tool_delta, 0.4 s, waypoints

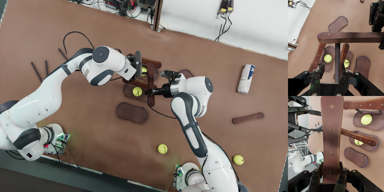R 37 1030 74, -69 72 -5, 72 70 4, 40. L -42 1042 197, 35 94 -1, 2 -1 -100, 46. Camera 1436, 1 100 6, 100 -1 0

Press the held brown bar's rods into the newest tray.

R504504497500502501460 L498500503500500500499
